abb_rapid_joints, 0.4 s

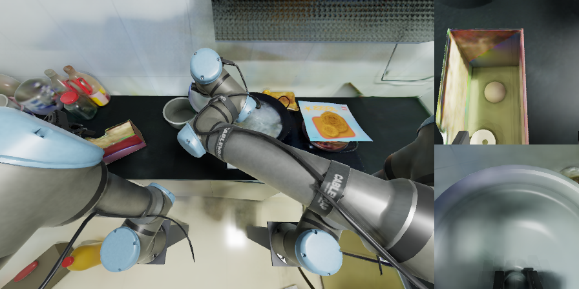R joints -37 -98 -100 -47 64 57, 576 48 296, 58 2 -81, -13 -98 -12, 22. L joints -25 -91 -114 -81 65 126, 392 550 186, 29 -42 -86, -85 -53 -3, 88. Camera 79 7 773, 46 1 -89, 1 -100 0
T_ROB_R: MoveAbsJ [-36.8,-98.5,-100.1,-47.1,64.4,56.5], vmax, fine, tool0;
T_ROB_R: g_MoveTo 21.7;
T_ROB_L: MoveAbsJ [-24.8,-90.6,-113.8,-80.6,64.6,126.1], vmax, fine, tool0;
T_ROB_L: g_MoveTo 87.6;

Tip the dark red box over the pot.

T_ROB_R: g_MoveTo 0.3;
T_ROB_L: MoveAbsJ [-24.3,-91.6,-114.0,-80.3,64.4,127.9], vmax, fine, tool0;
